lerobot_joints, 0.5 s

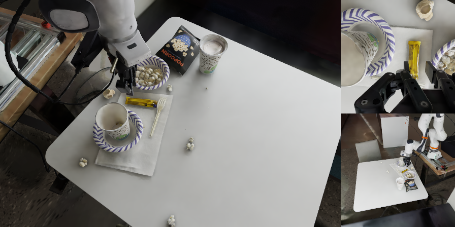R joints 16 12 -3 -144 -11 156 9, 460 97 90, 3 -8 -100, -25 96 -9, 34. Camera 712 -207 653, -17 42 -89, 92 38 1
{"j1.pos": 16.3, "j2.pos": 11.8, "j3.pos": -3.3, "j4.pos": -143.8, "j5.pos": -11.1, "j6.pos": 156.2, "j7.pos": 8.5, "grip.pos": 39}

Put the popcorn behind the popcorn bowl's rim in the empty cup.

{"j1.pos": 14.0, "j2.pos": 6.7, "j3.pos": -0.5, "j4.pos": -154.6, "j5.pos": -2.4, "j6.pos": 161.4, "j7.pos": 2.3, "grip.pos": 39}
